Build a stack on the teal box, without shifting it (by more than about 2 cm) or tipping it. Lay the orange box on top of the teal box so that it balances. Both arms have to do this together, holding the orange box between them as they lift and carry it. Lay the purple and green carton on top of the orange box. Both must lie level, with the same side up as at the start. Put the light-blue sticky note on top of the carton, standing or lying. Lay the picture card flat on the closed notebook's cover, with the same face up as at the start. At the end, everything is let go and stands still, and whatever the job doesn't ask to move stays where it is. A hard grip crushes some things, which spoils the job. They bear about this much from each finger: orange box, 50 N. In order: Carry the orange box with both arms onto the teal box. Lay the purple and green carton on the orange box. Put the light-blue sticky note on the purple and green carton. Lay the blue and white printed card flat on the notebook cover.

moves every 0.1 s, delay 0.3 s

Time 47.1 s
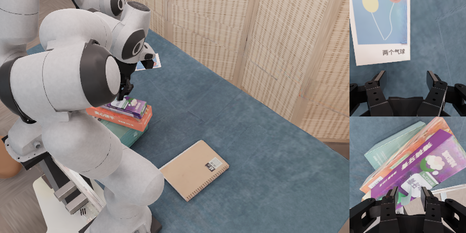C551 R449729457472595485547500412038e447615361 L442773546509591459520458412062e403631495

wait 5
R500494499
R500488499
R503477506501500499500
R506467512503501499500
R513467530505502498511
R518471545507504497511
R524482563508505496522
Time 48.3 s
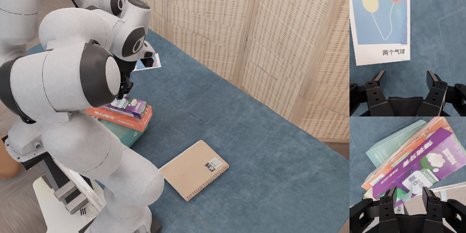C551 R448727458471595485547500412040e447615361 L442773546509591459520458412062e403631495

R528493576508506495513
R530503587508507496523
R528509593508507497513
R526514595508507498522
R525517595509507498512
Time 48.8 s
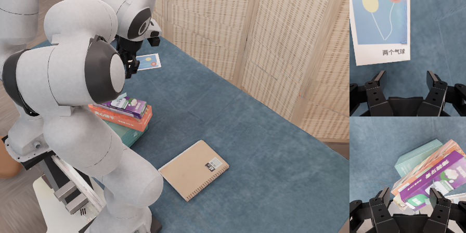C551 R454716473473596497543509410061e449614364 L442773546509591459520458412062e403631495

R522525592509506498511
R520533589510506498500
R518542586510506498500
R516549585511506498500
R515553584511507498500
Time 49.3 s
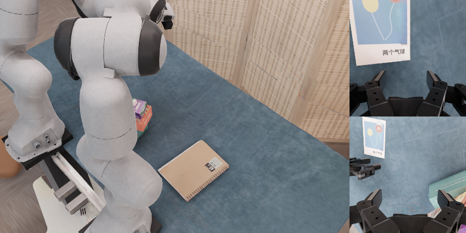C551 R467720507478597513535520408085e469617389 L442773546509591459520458411062e403631495

R515555584511507498500
R515555584511506497500
R515553585512506497500
R515552586512506497500
R515551586512506496500
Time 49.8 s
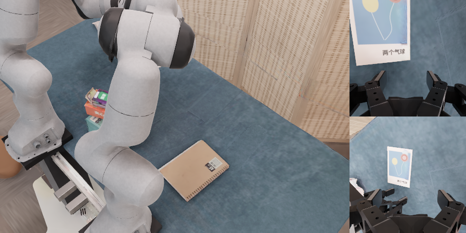C551 R476737535481594528527532409085e483631411 L442773546509591459520458411062e403631495

R512551579511505496500
R510551572511505496500
R504548555508503497500
R500544541507502497500
R497532528505501497500
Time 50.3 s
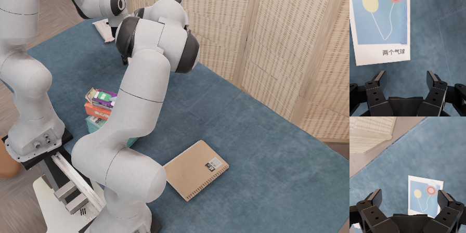C551 R484757561486590541520543412085e487652430 L442773546509591459520458411062e403631495

R495522520504500497500
R493509515503500497500
R492501513503499497500
R492497511503499497500
R492497510503499497500
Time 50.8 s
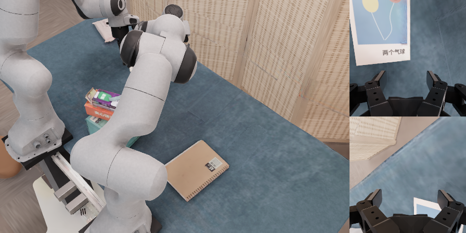C551 R486772570487588545517547413085e487669438 L442773546509591459520458411062e403631495

R491498509502499497500
R491499508502499497500
R492500507502499498500
R495501505
R499502503
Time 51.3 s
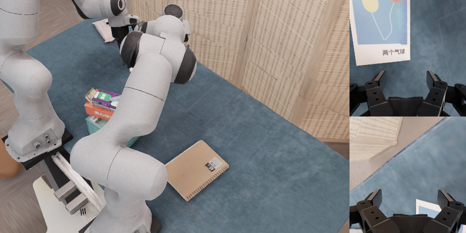C551 R486772571488588546518547414085e487670439 L442773546509591459520458411062e403631495

R502501501
R503500500
hold
hold
hold
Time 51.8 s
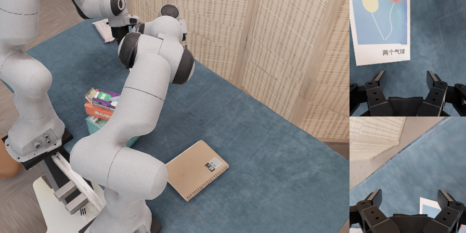C551 R484772573489587547519548415085e486672440 L442773546509591459520458411062e403631495

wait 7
R499501499 L500502500
R498503498 L499504500
R497507498 L499507500
R496510498 L498510500
R496513498 L499511500
R496514498 L499511500
R496513499 L501510500
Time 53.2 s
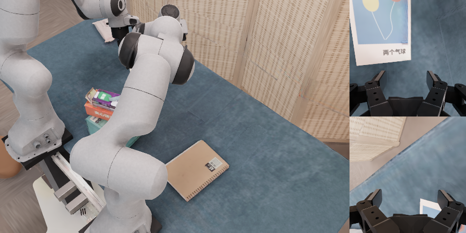C551 R484772573489587547519548415085e486672440 L442774546509591459520458411062e404631496

R497512500 L502508500
R497510501 L502507500
R498510501 L503506501
R498510502 L503507501
R499510502 L503509501
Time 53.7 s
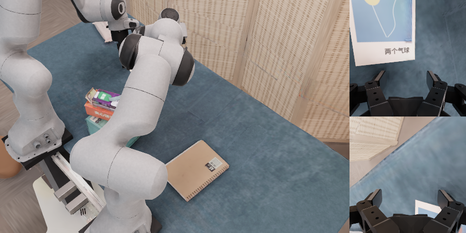C551 R484776572489588547519548414085e486674440 L441778546508591459520458411062e405633497

R498509503 L503510501
R498509503 L503510500
R497509503 L503509500
R496509502 L503507500
R493509502 L503505500
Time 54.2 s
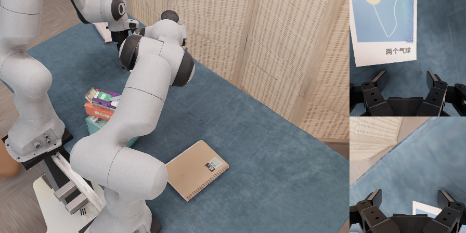C551 R484778572489588547519548414085e486675440 L441779546508591459520458411062e405634498

R491509502 L503504500
R488508501 L503503500
R486508500 L503503500
R485508499 L503502500
R485508497 L503501500
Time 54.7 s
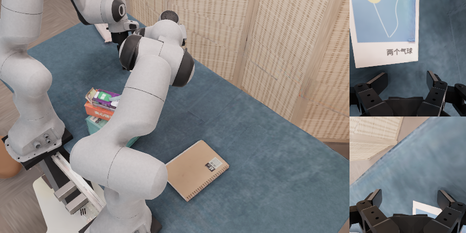C551 R483778572489588547519548414085e486675440 L441780546508591459520458411062e406634498

R485509496 L503500500
R485509495
R485509493
R485508493
R486508492
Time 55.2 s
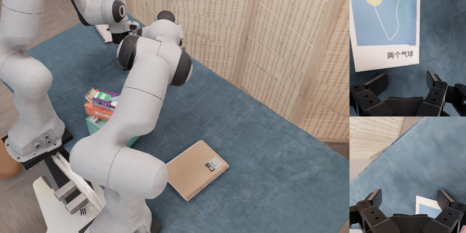C551 R480778573489587548519549415085e484675441 L442781546509591459520458411062e406635499

R485507492
R485507492498501504500
R486507492496501509500
R487507492495500517500
R488507493493500524500
